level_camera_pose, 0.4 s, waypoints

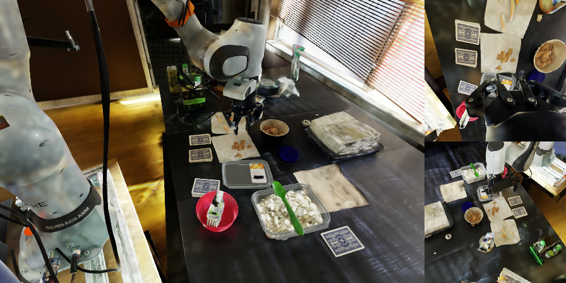R 94 447 589, 1 100 4, 96 -2 28, 40. Camera 572, -2 65 76, 100 2 0
R523612397501600504596498528040

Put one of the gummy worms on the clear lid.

R511614439499600500595501533040
